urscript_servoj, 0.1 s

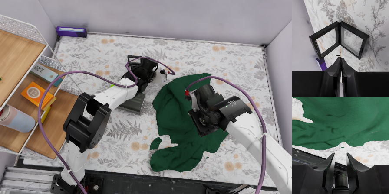R joints 30 91 74 -65 0 1, 237 -162 132, 13 7 -99, 50 -86 1, 20. L joints -29 128 90 -11 -21 68, 526 126 63, 72 3 -69, -69 -2 -72, 1. Camera 54 50 854, 39 2 -92, 8 -100 2
servoj([0.5323, 1.5841, 1.2891, -1.1289, -0.0059, 0.0114]) # right
rq_move(199) # right
servoj([-0.4981, 2.2259, 1.5677, -0.1920, -0.3698, 1.1881]) # left
rq_move(252) # left

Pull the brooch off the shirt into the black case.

rq_move(200) # right
servoj([-0.4905, 2.2653, 1.5672, -0.1485, -0.3546, 1.2125]) # left
rq_move(255) # left
